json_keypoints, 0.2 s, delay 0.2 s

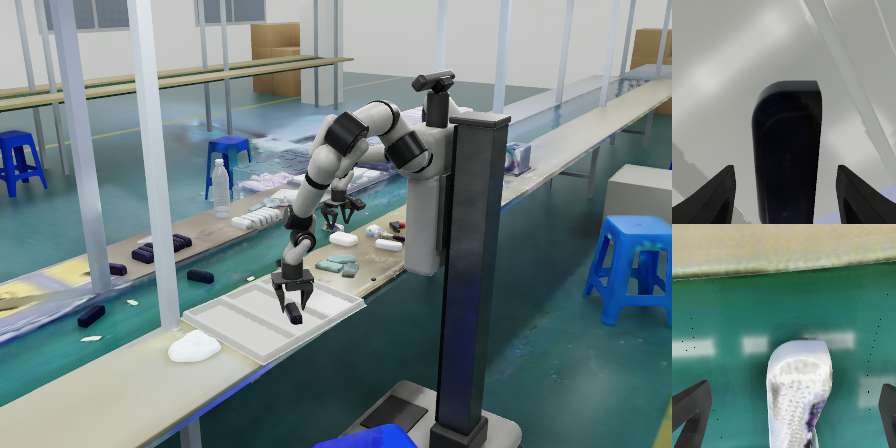R 473 -227 19, -2 1 -100, 6 100 1, 83. L 171 403 36, 0 1 -100, -60 -80 -1, 50. Camera -785 1532 807, 55 -76 -34, -81 -59 0
{"right": {"points": [475.4, -228.5, 138.5, 470.5, -278.4, 17.9, 476.5, -175.3, 19.2]}, "left": {"points": [170.7, 402.1, 156.4, 150.1, 375.0, 36.1, 191.9, 431.2, 36.7]}}

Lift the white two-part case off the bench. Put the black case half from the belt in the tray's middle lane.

{"right": {"points": [460.6, -208.8, 187.8, 457.9, -260.1, 67.4, 463.1, -156.0, 68.1]}, "left": {"points": [193.2, 399.9, 202.2, 178.7, 370.6, 81.4, 217.3, 429.6, 83.1]}}
